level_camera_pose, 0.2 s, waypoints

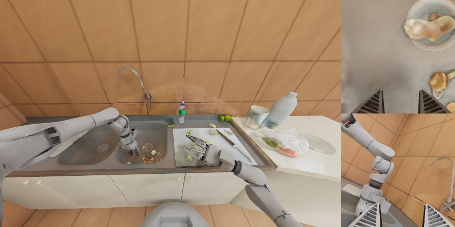R 83 415 354, -89 -21 41, 46 -43 77, 59. L -283 672 454, 1 100 9, 99 0 -17, 47. Base. Camera 611, 0 54 84, 100 0 0
R521604339411479541546457577059 L429668363501600509599500483047 B500500500

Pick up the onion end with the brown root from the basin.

R521604339411479541546457577060 L429668363501600508599500483044
